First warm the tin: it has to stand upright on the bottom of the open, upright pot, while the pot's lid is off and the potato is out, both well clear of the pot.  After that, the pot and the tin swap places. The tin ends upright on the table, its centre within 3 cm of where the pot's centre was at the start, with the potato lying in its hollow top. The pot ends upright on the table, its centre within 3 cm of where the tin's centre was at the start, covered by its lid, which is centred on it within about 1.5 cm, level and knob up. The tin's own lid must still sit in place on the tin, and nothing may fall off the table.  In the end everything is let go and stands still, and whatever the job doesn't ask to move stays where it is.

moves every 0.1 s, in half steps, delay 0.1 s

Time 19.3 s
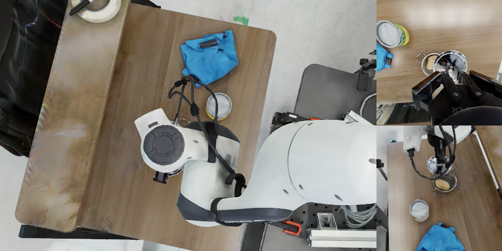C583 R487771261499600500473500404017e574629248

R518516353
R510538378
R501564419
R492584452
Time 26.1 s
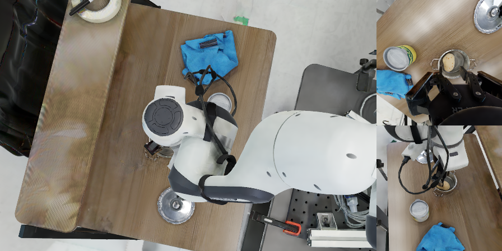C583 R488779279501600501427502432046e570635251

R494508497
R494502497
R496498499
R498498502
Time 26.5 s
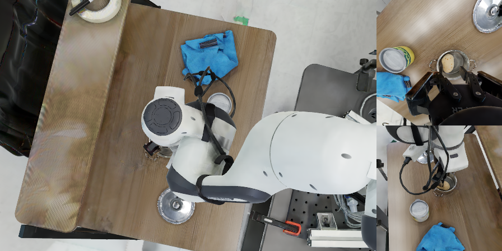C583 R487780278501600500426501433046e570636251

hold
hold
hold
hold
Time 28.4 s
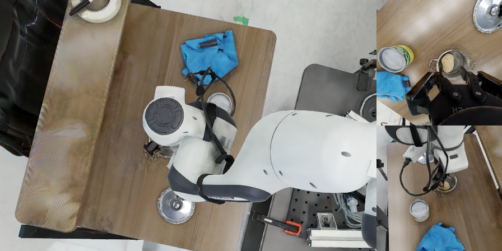C583 R487780279500600500427500432046e570636251

R498522500
R498516500
R496512501
R494508501
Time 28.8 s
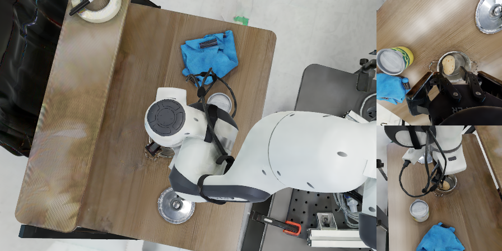C583 R488783278500600500427500432046e569637251

R494506501
R494506501
R491516503
R488524502
R484530499
R482534497
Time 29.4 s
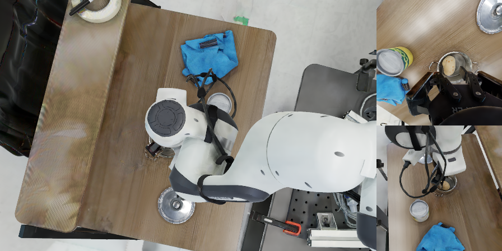C583 R488784278500600500427500432046e569638251

R485530495
R487524494
R488516496
R490508498
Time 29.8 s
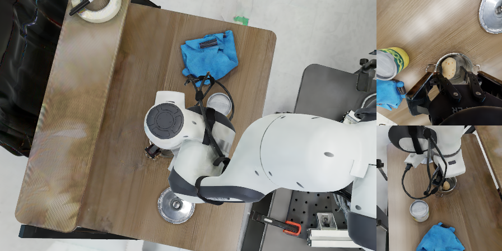C583 R487788277500600500427500431046e567641252

R490502500
R490500500
R492500501500502500460
R492502501500502500460
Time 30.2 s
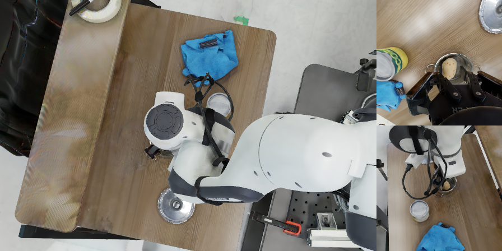C583 R487789277500600500427500431044e567642252

R494502499500502500460
R496502499500502498467
R498502500500500498473
R500500498500500498473
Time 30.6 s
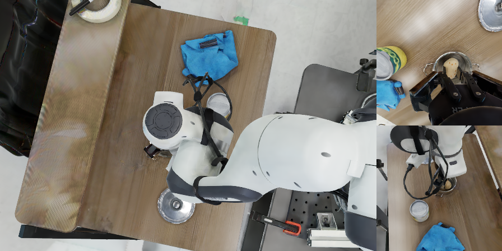C583 R486789277499600500427499432028e566642252

R502500498500500498473
R504500499
R504498499
R504498499
R504498501
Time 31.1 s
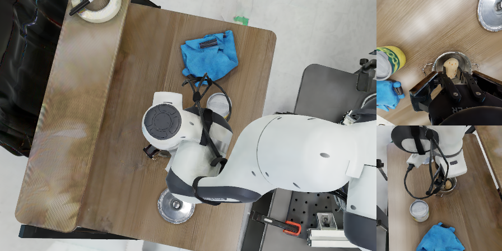C583 R485789277500600500427500432028e566643252

R512480500
R518462499
R518432499
R521404497
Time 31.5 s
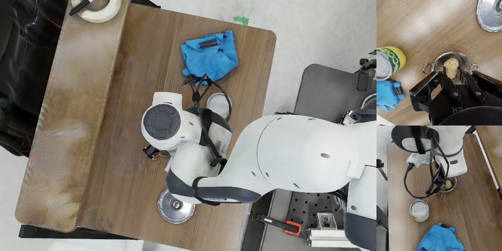C583 R485788277500600499427500432028e567642251

R537398482502484498490
R556406469502470498490
R588432447502442498490
R613454431502422498490
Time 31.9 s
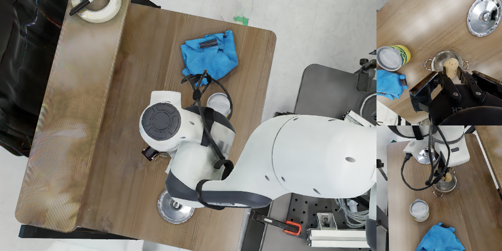C583 R486777274500600499432499427028e571634250

R626472423502410500490
R626480423501404504490
R626490425501402506490
R623498427501402506490
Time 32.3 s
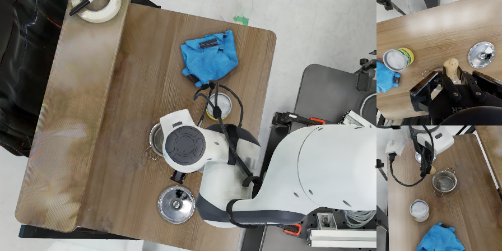C583 R501775263503600500466501406028e577625248

R601526439499412506490
R579550452499420506490
R547560471499444506490
R524564488499464508490
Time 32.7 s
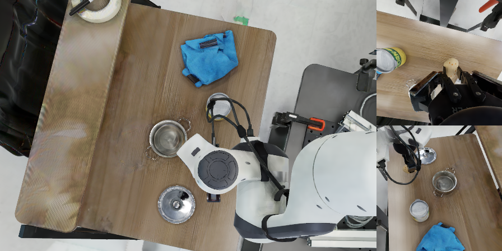C583 R515780254503600500505500400028e579623248

R511552496499478508490
R508540499499486508490
R503522505501488506490
R497508506501490506490
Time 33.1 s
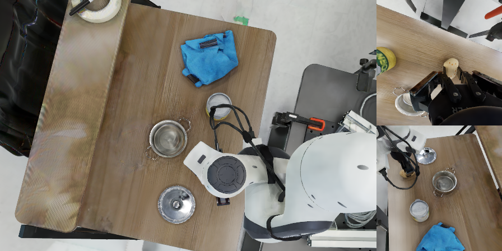C583 R518789252503600499514499401028e576627249

R495498507501490506490
R493496507501490506490
R493496507501492506490
R495496507501492506490
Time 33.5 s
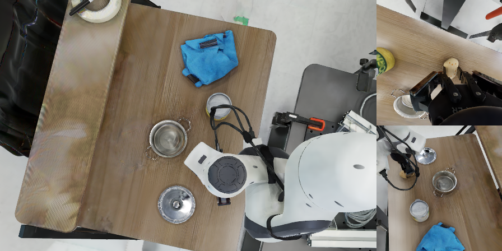C583 R518789252503600500515499401028e575628249

R497496508501494506490
R499498504501496504490
R504500503
R506500499
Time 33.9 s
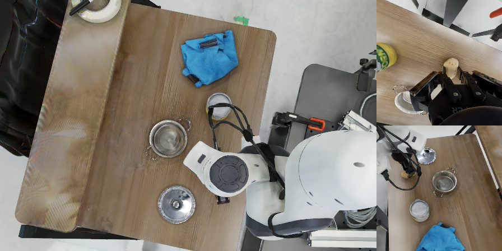C583 R517789253500600500517500402028e575628249

R507500497
R505500497
hold
hold
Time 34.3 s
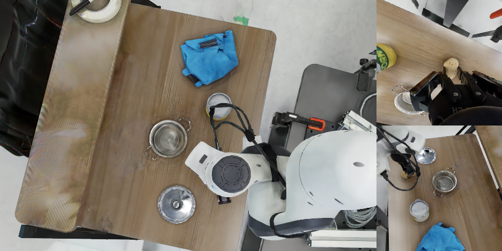C583 R518789253500600500518500402028e575628249

hold
hold
R500498500500500500531
R500498500500500500531
R500498500500500500531
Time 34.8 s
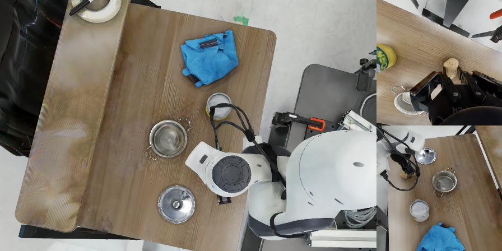C583 R518789252500600500518500402032e575628249

R500498500500500500523
R500498500500500500515
R500498500500500500506
hold
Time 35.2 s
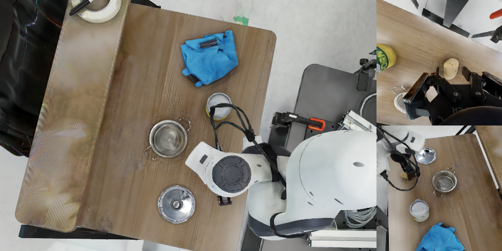C583 R518789252500600500518500402059e575628249

hold
hold
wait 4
R511480498
R521462495
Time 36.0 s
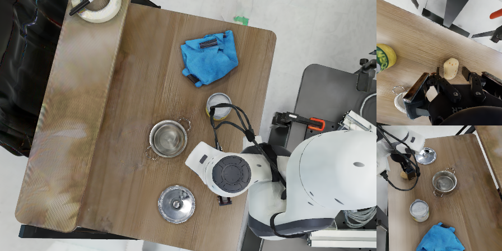C583 R518789252500600500518500402058e575628249

R522426502500496500500
R519394507500492500500
R508390550498478498509
R501398591499468496509
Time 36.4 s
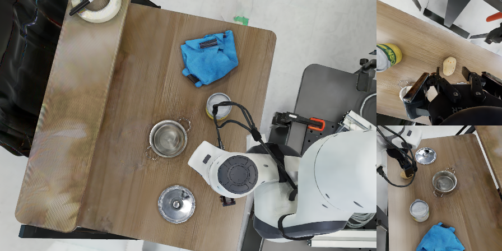C583 R518781253499600501520501402059e581622249

R501430640499454496514
R505462671499444496506
R506490673497442495511
R501508666497442495505
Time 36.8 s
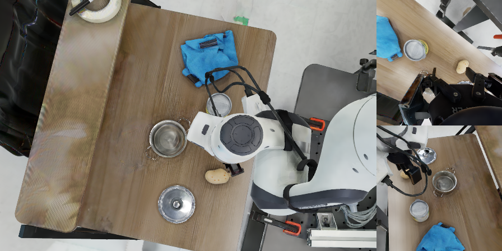C583 R519769273499600502542502409074e591615257

R495524633497452495510
R485536605496462497505
R482546562494474497505
R481548531494482497500
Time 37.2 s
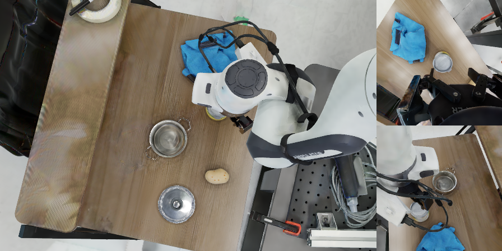C583 R522769295499600502561503421084e593617267

R480540509494490497500
R480528501494494497500
R482518499
R484512501
